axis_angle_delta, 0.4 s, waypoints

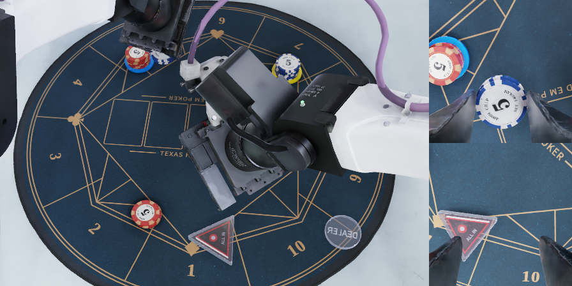R 246 4 97, 42 33 -84, 60 -80 -2, 62. L 490 117 82, 56 -19 -80, -32 -95 0, 39. Camera -127 16 731, 56 2 -83, 4 -100 0

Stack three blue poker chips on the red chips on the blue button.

right position: -0.2 7.1 0.4; rotation: 0.13 -0.13 0.98 9.1; gripper: 6.1
left position: 3.6 4.6 0.6; rotation: 0.28 0.23 0.93 3.7; gripper: 0.0
